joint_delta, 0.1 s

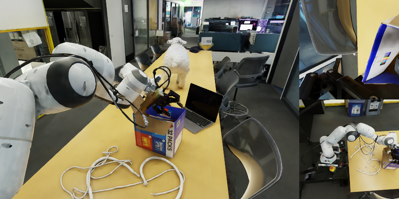R joints 19 45 -28 -78 -37 128 19, 781 -162 250, 19 -73 -66, 4 67 -74, 88. Camera -7 -272 706, 85 27 -44, 30 -95 -1

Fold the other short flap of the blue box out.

R492535494521490517505499
